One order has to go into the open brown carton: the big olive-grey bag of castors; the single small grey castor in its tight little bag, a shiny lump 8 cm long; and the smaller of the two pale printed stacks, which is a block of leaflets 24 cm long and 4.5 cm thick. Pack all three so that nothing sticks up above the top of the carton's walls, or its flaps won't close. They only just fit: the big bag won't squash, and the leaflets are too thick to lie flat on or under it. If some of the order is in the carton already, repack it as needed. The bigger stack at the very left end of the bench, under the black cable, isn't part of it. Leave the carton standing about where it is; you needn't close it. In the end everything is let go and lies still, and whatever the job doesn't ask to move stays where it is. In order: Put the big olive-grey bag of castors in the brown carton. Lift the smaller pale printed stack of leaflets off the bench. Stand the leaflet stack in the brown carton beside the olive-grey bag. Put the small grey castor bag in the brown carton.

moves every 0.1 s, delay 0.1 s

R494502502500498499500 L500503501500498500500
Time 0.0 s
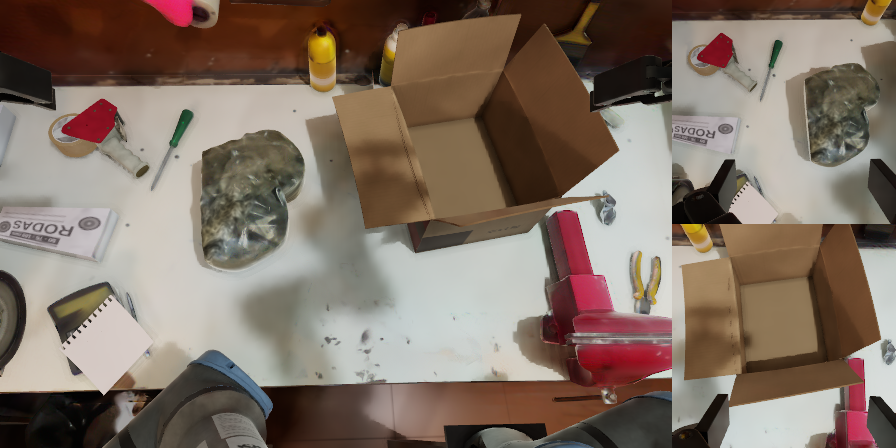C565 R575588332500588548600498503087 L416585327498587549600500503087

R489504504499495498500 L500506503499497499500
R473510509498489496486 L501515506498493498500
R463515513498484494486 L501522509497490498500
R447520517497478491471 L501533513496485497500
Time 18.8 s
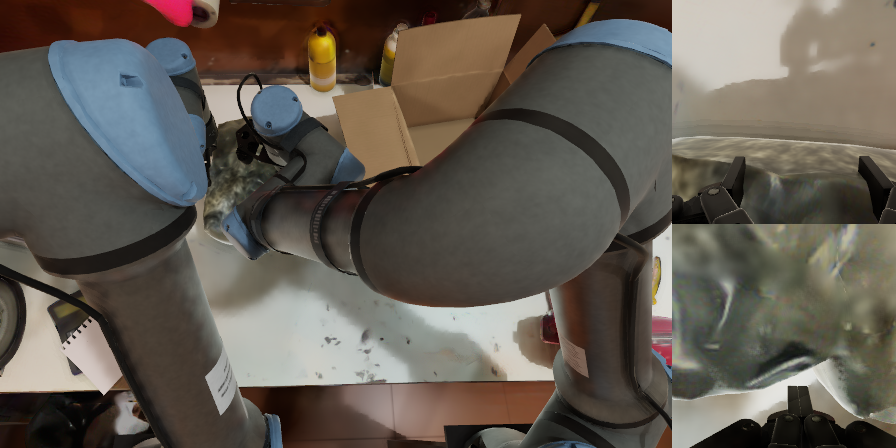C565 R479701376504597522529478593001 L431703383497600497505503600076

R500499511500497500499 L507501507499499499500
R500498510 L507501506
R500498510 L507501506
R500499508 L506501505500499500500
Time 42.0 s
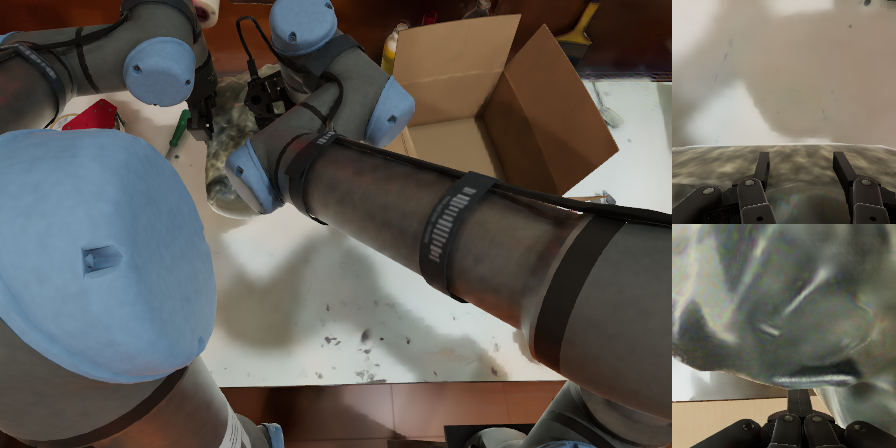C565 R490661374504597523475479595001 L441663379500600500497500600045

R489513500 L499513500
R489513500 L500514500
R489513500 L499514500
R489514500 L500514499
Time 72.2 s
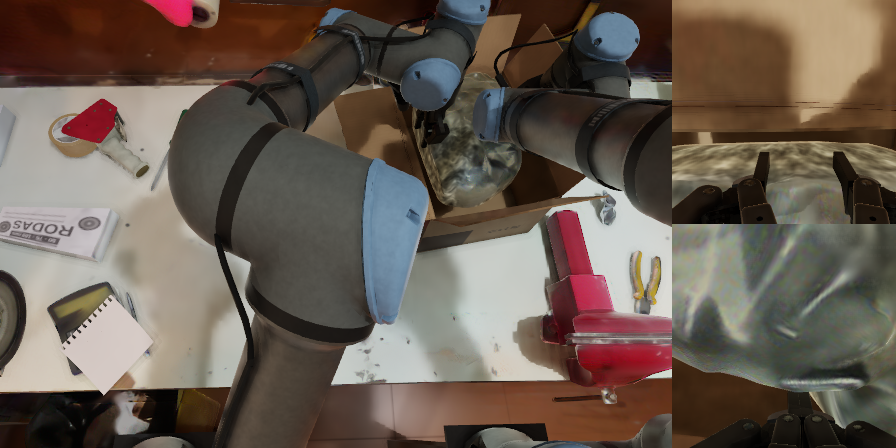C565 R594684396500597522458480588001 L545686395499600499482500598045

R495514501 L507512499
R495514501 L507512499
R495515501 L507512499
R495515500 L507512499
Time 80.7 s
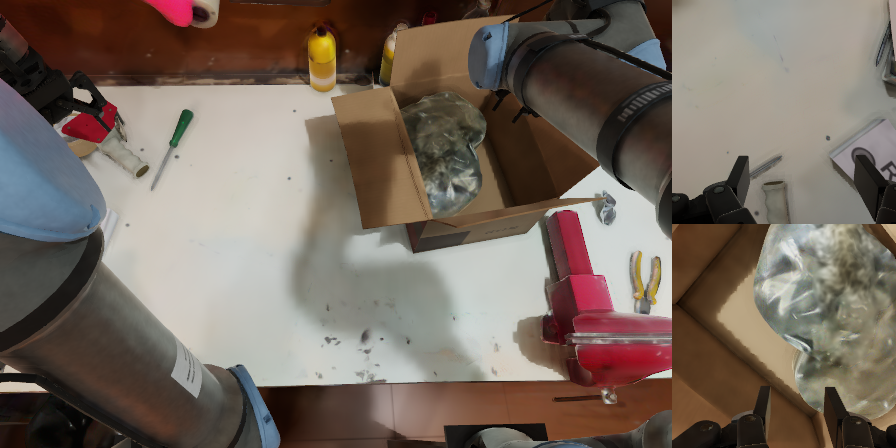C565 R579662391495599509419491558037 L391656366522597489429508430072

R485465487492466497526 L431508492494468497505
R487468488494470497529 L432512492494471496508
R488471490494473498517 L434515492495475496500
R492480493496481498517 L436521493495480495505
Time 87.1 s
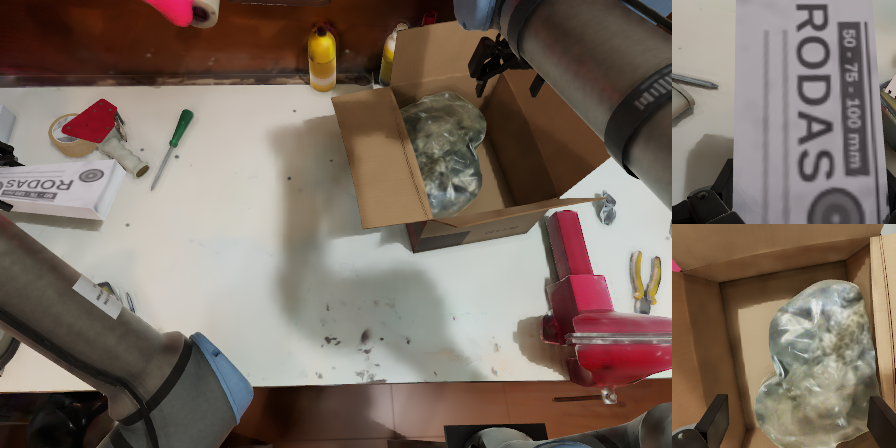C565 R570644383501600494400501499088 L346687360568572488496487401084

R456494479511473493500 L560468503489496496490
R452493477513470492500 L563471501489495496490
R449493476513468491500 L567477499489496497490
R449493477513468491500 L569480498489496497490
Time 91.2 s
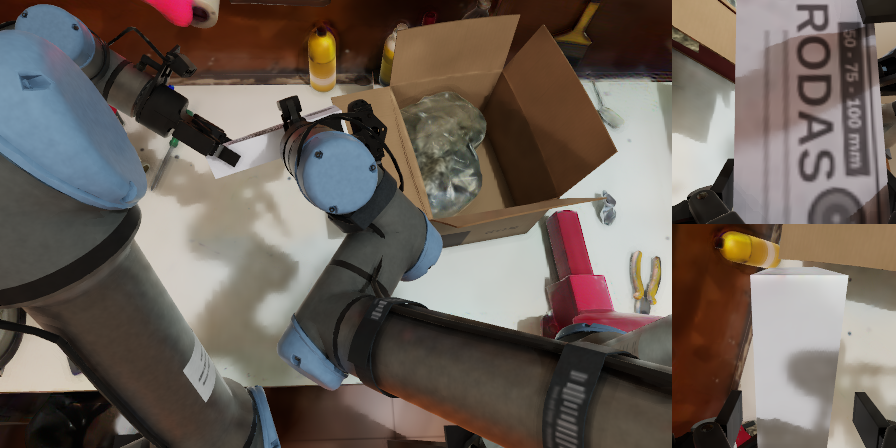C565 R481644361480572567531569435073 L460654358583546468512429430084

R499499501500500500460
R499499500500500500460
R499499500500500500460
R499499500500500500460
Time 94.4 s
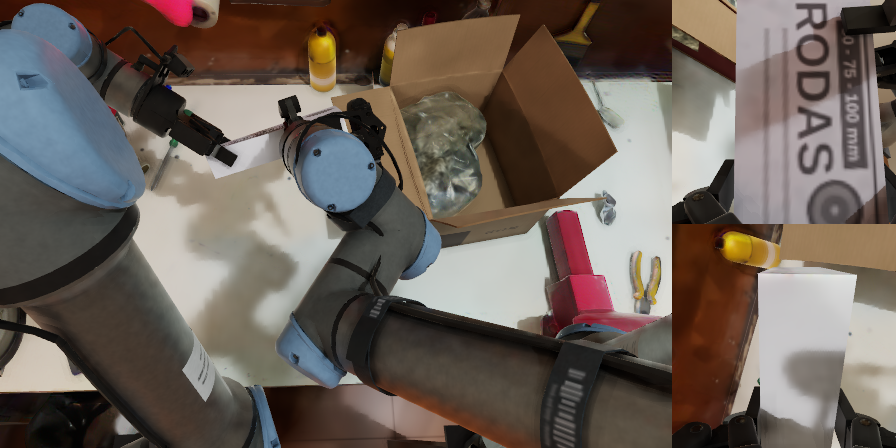C565 R480644361480572567532569435045 L458654357583546468512429430087

R504499502499503501490 L467495502
R509499503498505502490 L464494502
R522497506496512504490 L464491504504500500500
R531495508494517505490 L469488505507500500500
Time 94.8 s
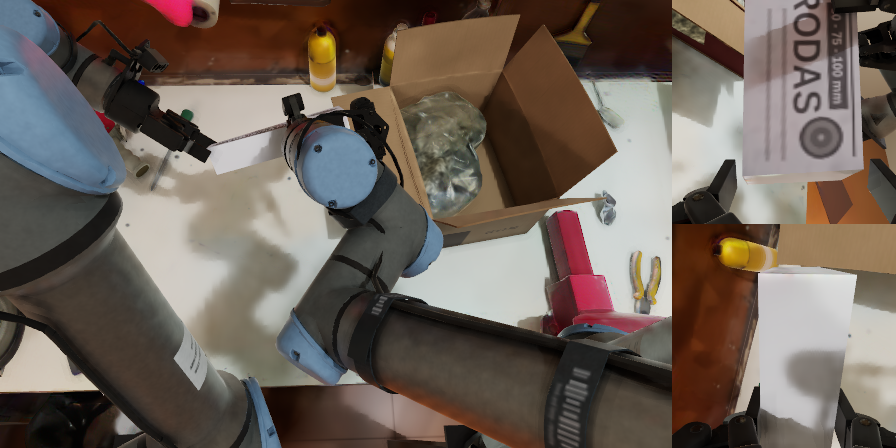C565 R482644362482572567527569433045 L447651358583546468512430430087

R542493511492523507490 L476482507514499500500
R547492512491525508490 L480476509517499500500
R550493512490527509490 L484472510522499500500
R550493512490527509490 L486471511523499500500
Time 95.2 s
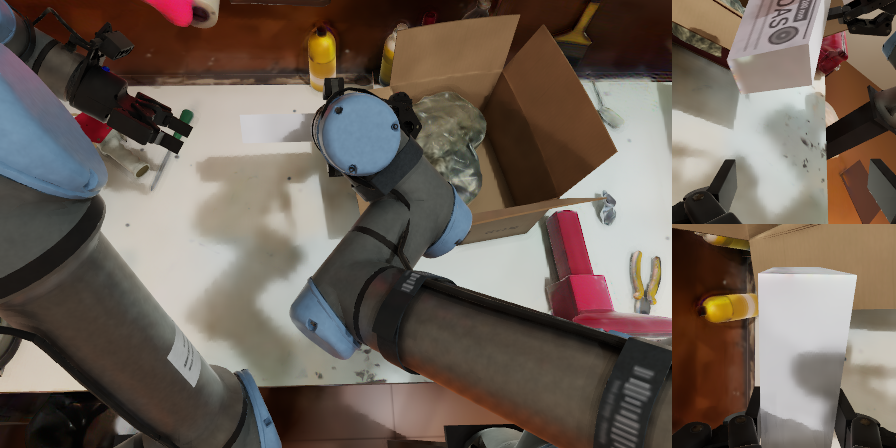C565 R497641366493578563501563422045 L439645360583551477513443419087

R550495511490527508490 L488469512525498500500
R551497511490527508490 L488469512524498499500
R552500510490528508490 L488470511524498499500
R554502510490528509490 L488470511524499500500
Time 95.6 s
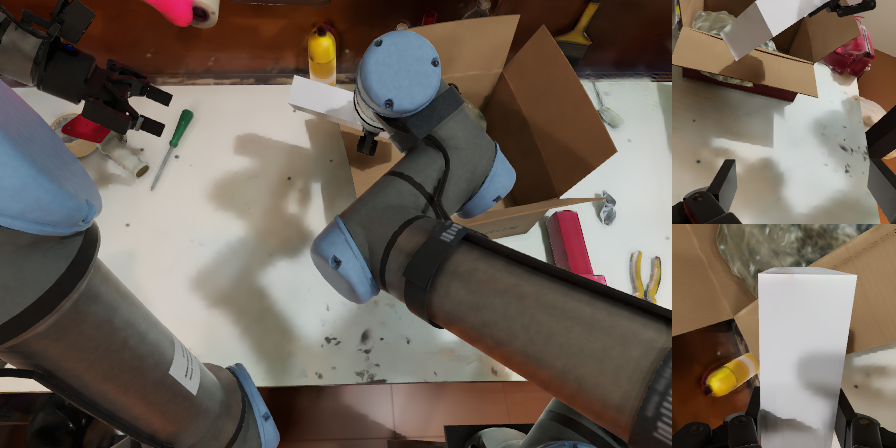C565 R516639370505585553468551421045 L434633365584555495514469406087

R555506508490527508490 L490473510522499500500
R555509508490527508490 L490475509519499500500
R556512507490527508490 L493484506513499499500
R556513507491528509490 L495489504509499500500
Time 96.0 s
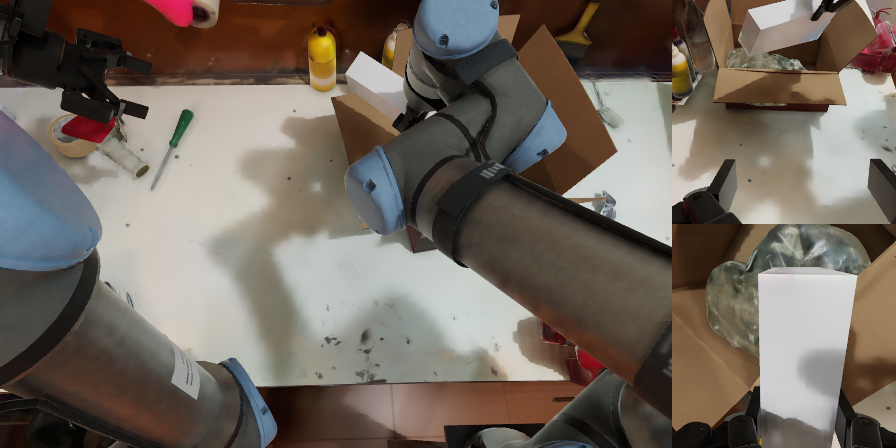C565 R533641373511590541441539430045 L431625368584554509515493401087

R557515506490527509490 L498496502504500500500
R557516506490527509490 L499498501
R558516506490527508490
R557515505490527508490
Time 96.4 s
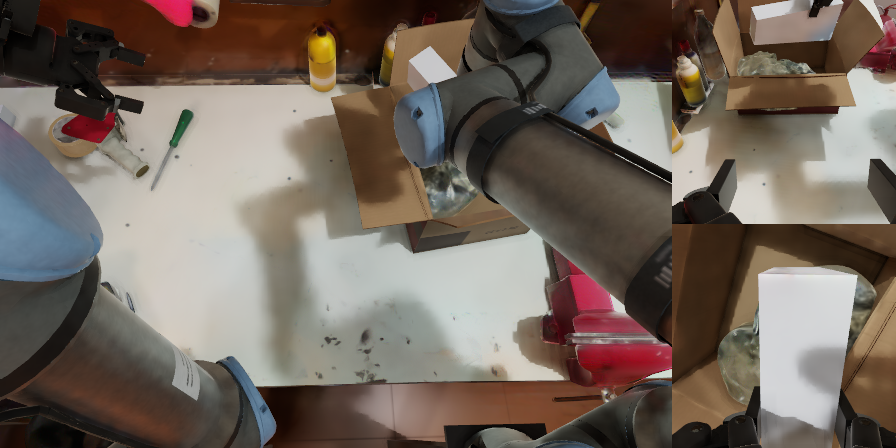C565 R556646376512596524414522455045 L430622369584553513515500401087

R556515505490527508490
R556515505490527509490
R551515505491525508490
R547513505492523507490
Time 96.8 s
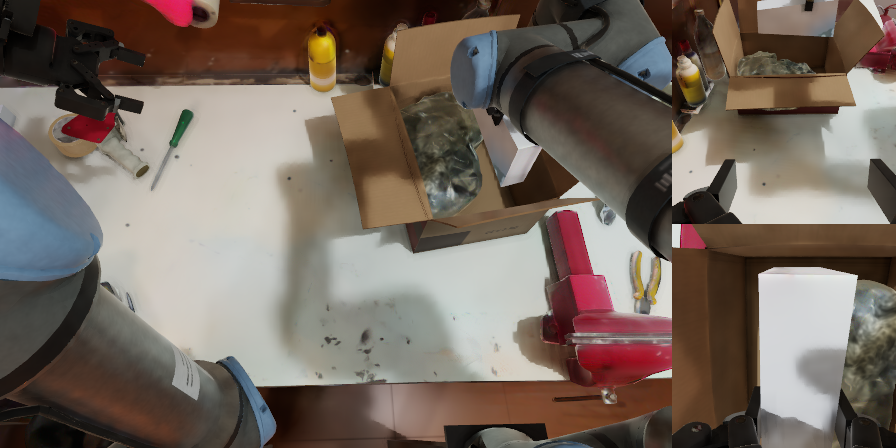C565 R574650378508599511402510481045 L430622369584553513515500401087

R532510503494516505490
R522507502496511504490
R508504499498504502490
R504502499
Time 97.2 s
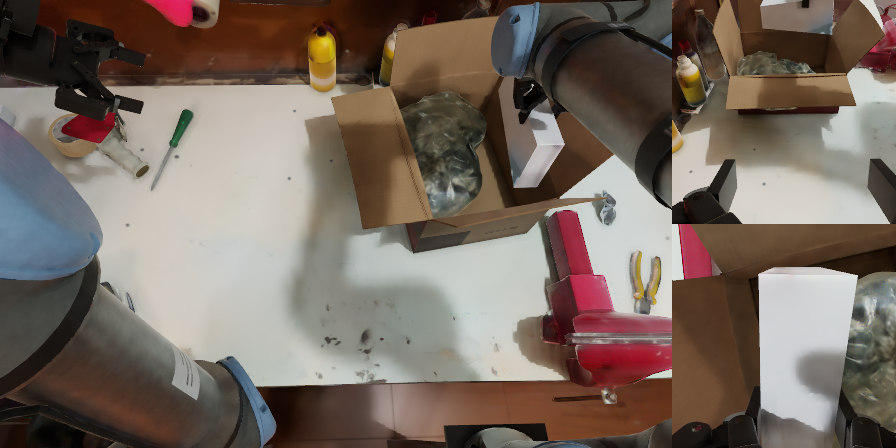C565 R588654380502600502400502504045 L430622369584553513515500401087

R499501498
R499501498
R499501498
R499501498
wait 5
R501504501
R501507501
R502516502499500501490
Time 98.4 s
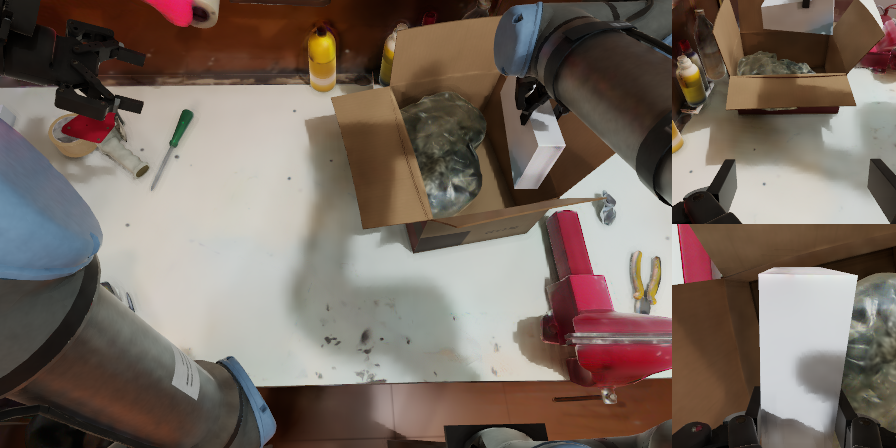C565 R588654380502600501400502504045 L430622369584553513515500401087

R503524502
R504531502
R504534501
R503535501
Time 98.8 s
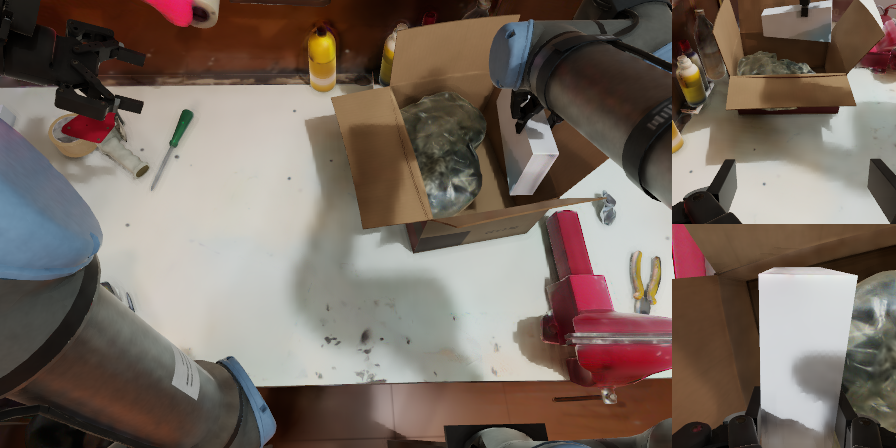C565 R589663380501600500400501504045 L430622369584553513515500401087

R502536500
R501535500
R501535500
R501534500
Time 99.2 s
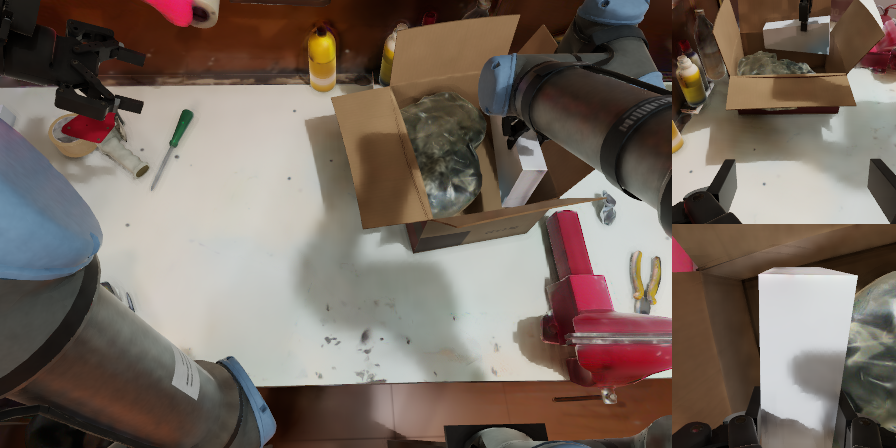C565 R590674380501600500400501504045 L430622369584553513515500401087

R501535500
R501534500
R500533500
R500528500500500499490
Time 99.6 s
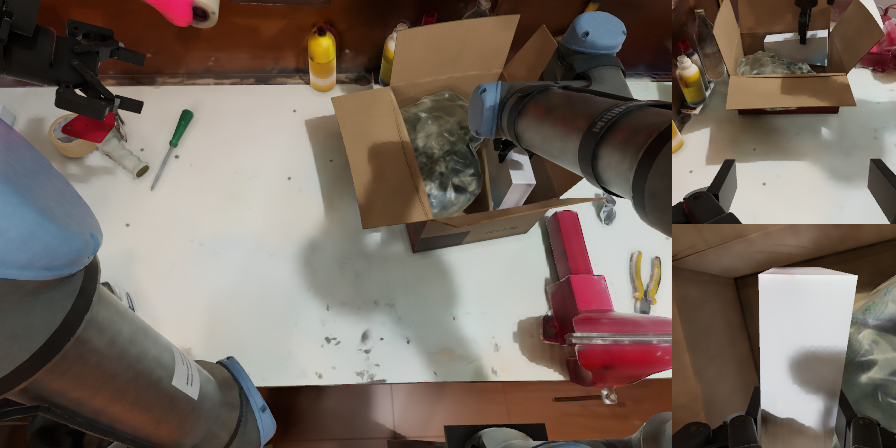C565 R590687380501600500400501504045 L430622369584553513515500401087

R499525499499500497490
R498522500499500496490
R497521500499500496490
R498519500500500497490
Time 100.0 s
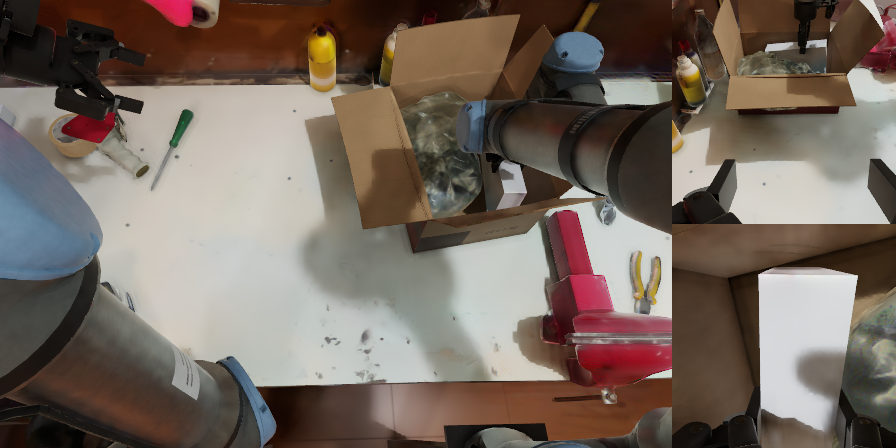C565 R589695380504600499400504504045 L430622369584553513515500401087

R498517500500500497490
R499513500
R499509500500500498490
R501505500
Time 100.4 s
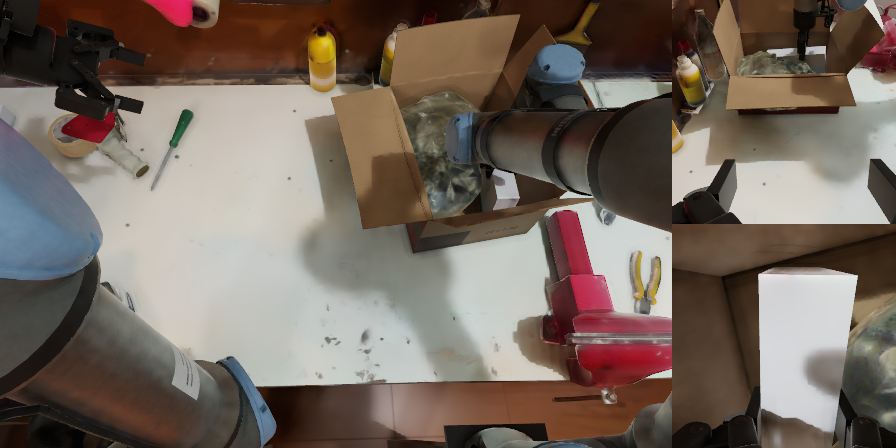C565 R588701380507600499400507504045 L430622369584553513515500401087

R501503500
hold
hold
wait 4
R500500500500500500514
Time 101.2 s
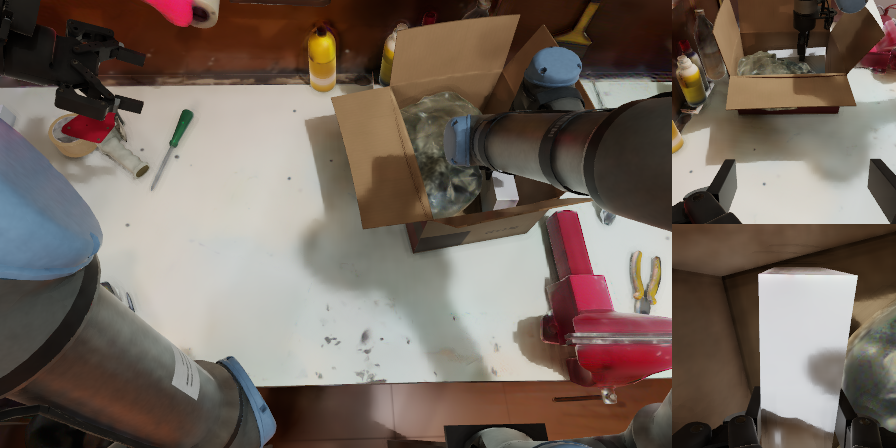C565 R589702380508600499400508504045 L430622369584553513515500401087

R500500500500500500511
R500500500500500500511
R500500500500500500507
hold
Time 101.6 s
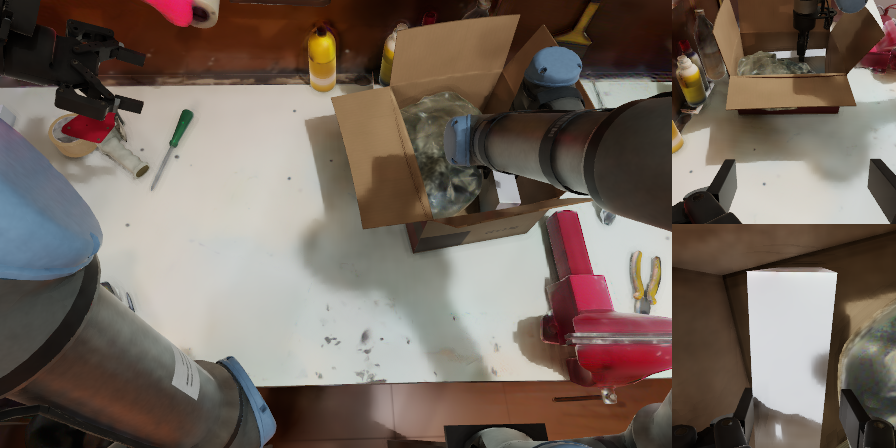C565 R589702380508600499400508504057 L430622369584553513515500401087

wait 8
R499497499
R499494499
R499485499
R499478500
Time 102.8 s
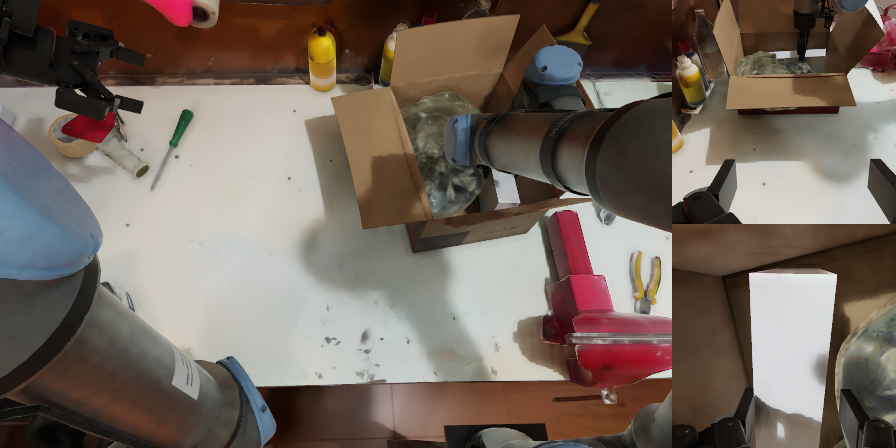C565 R588701380508600499400508504057 L430622369584553513515500401087

R498468501
R497464502
R498458501
R498456500
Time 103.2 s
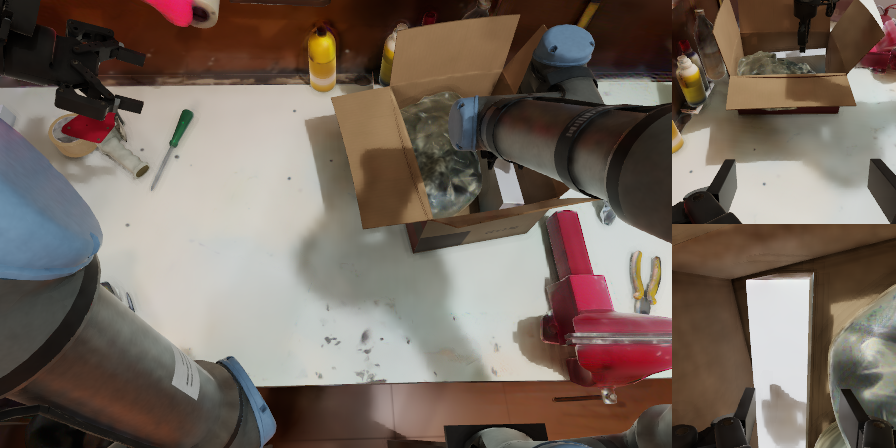C565 R587690380508600499400508504057 L430622369584553513515500401087

R500445498500501502500
R501436496500501504500
R503428495500500505500
R503428494501500505500
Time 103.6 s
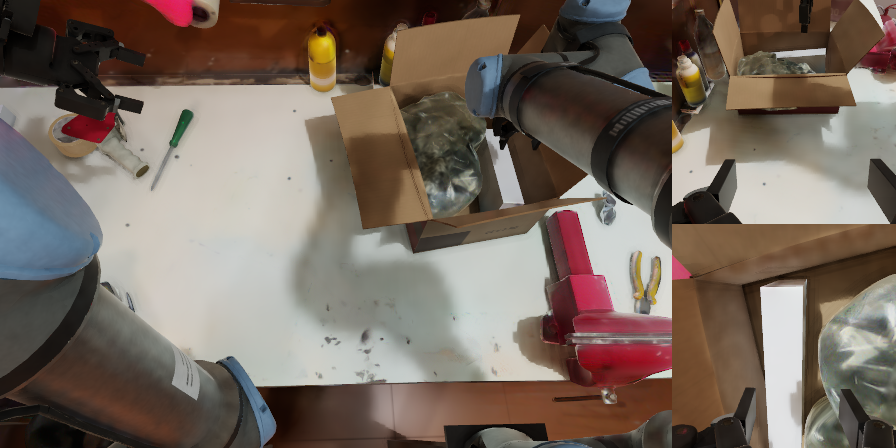C565 R587670379505600499400505505057 L430622369584553513515500401087

R511434495501500504500
R520441494500500503500
R540456494500500502510
R554466493500500501510
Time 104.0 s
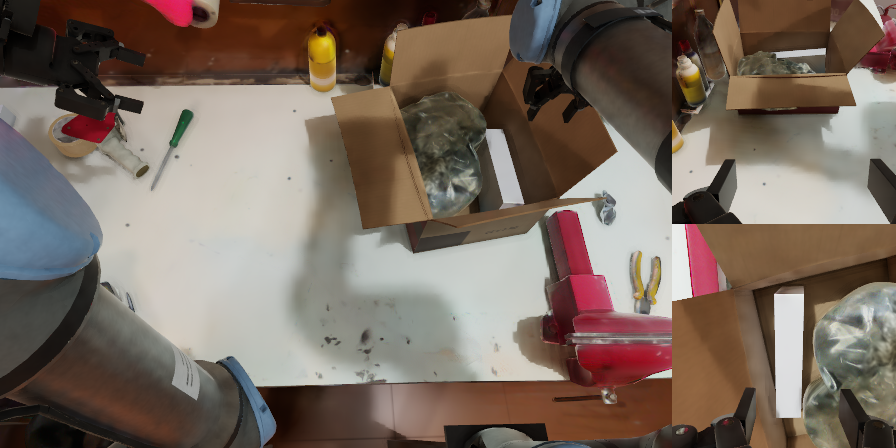C565 R590649377500600499400500505057 L430622369584553513515500401087

R566481492503501502513
R568488491504500503500
R569500490507500506500
R570505491508500508500
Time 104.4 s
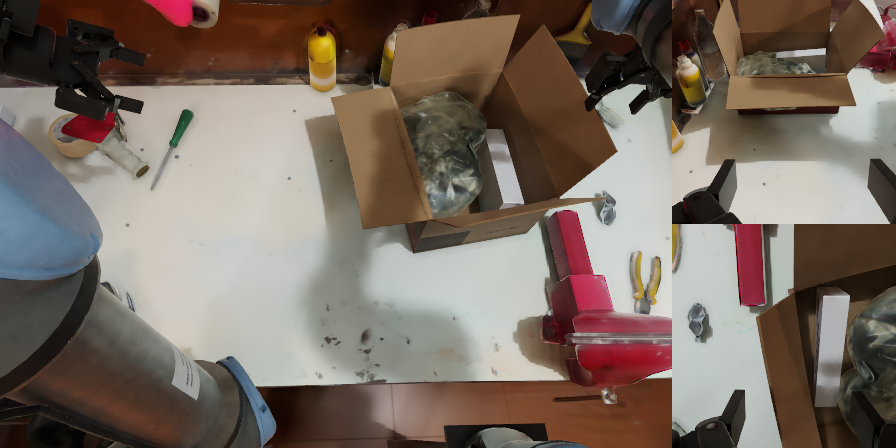C565 R611640374498600502400497505069 L430622369584553513515500401087

R569510491509500509500
R568513490508500508500
R560521489508500507500
R554528489507500506500
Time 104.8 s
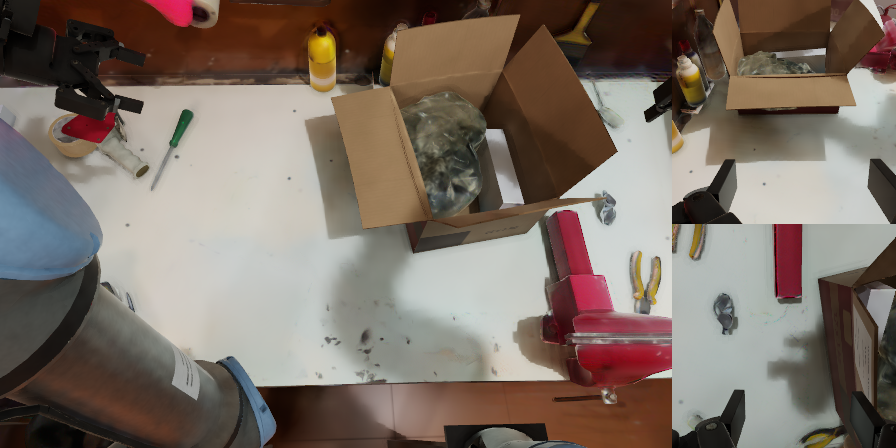C565 R636643371487598512401487503070 L430622369584553513515500401087

R541542489504500504500
R534550488502500503500
R524561488
R520566487
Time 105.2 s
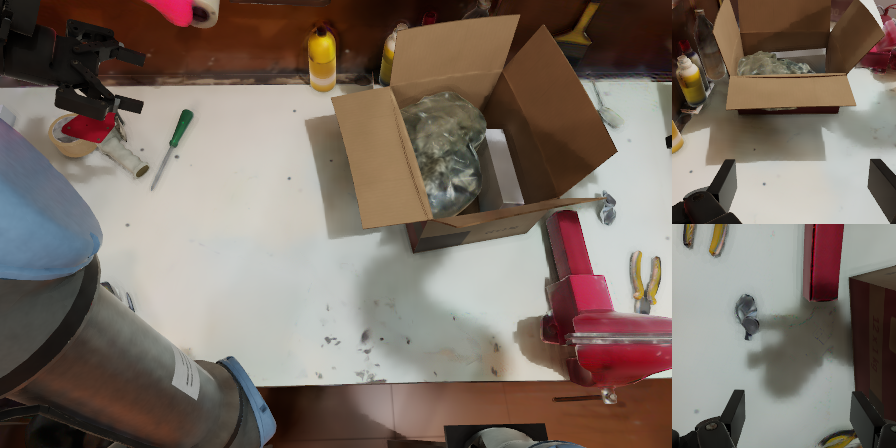C565 R653658367481596518402480502070 L430622369584553513515500401087

R516570487500500500505
R516570487500500500505
R515563488500500500505
R513556490
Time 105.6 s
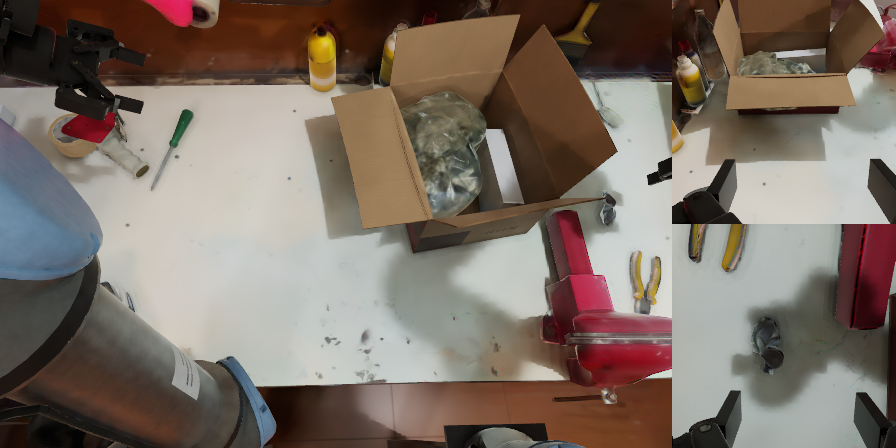C565 R659683362480596519402480502074 L430622369584553513515500401087

R509538492
R506526495
R503511497
R502506498
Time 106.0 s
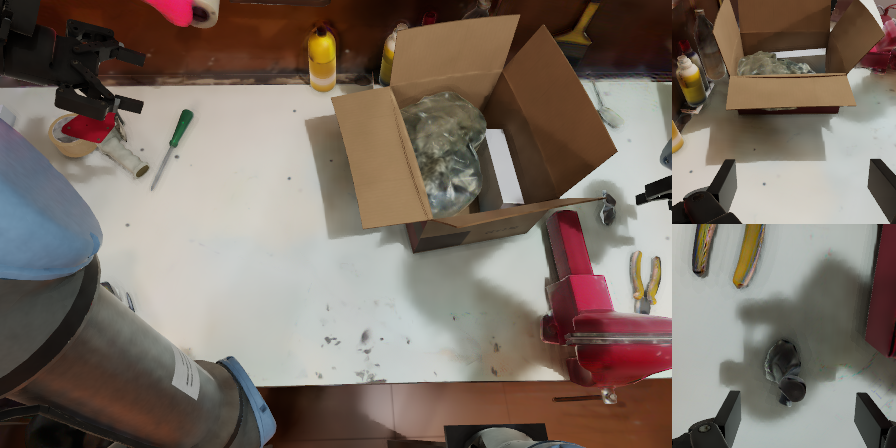C565 R662696360480596519402480502075 L430622369584553513515500401087

R501501499
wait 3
R500506501
R499511503
R499525508500500500495
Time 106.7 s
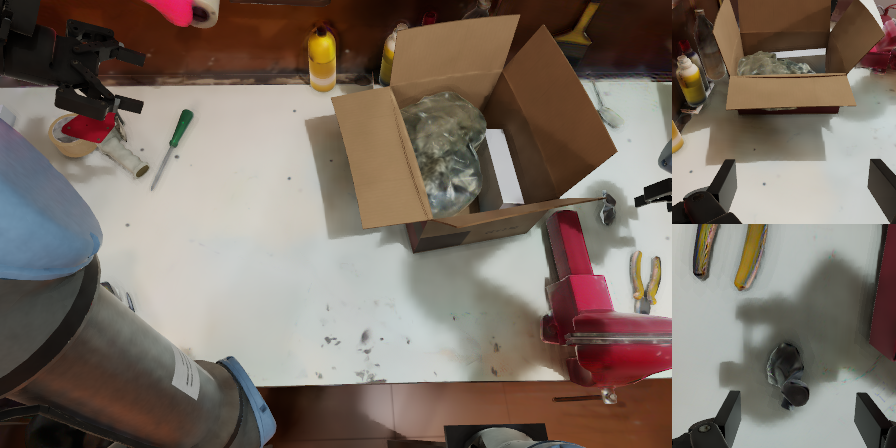C565 R663697360480596519402480502075 L430622369584553513515500401087

R498535511500500500495
R498543514500499500491
R497543514
R496537512500499499495
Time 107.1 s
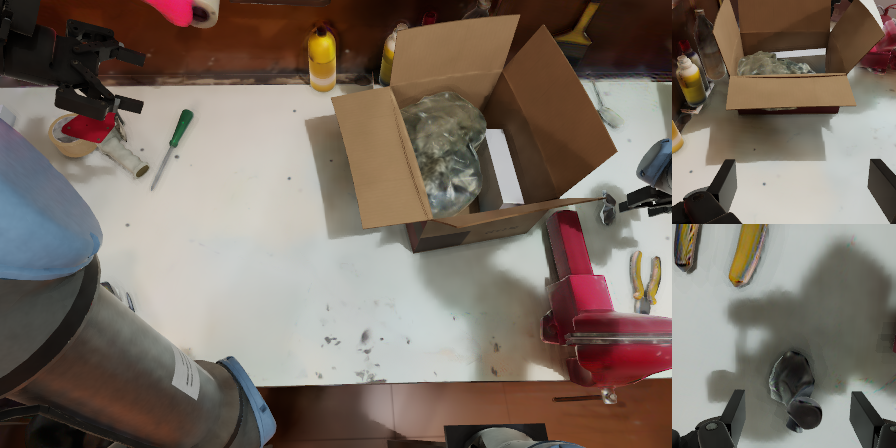C565 R662710363480596518402480502068 L430622369584553513515500401087

R495530508
R495523506
R495521504
R497515503
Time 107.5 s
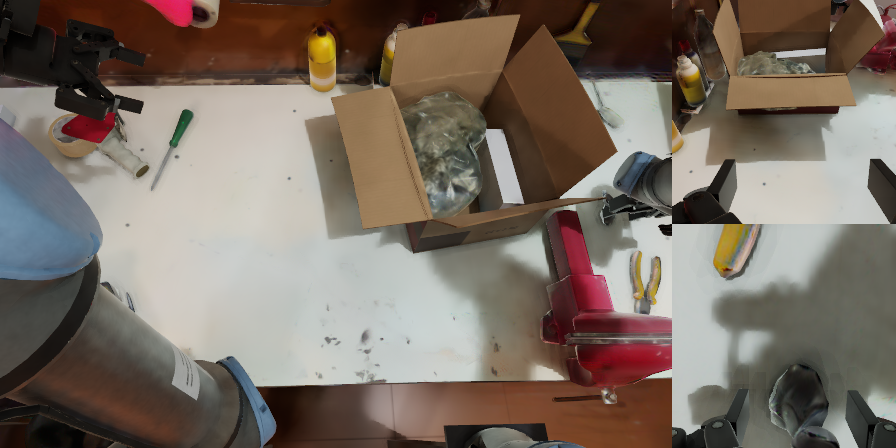C565 R660721366481596518402480501065 L430622369584553513515500401087

R498509503
R500504502
R500501502
R500500501500500500460
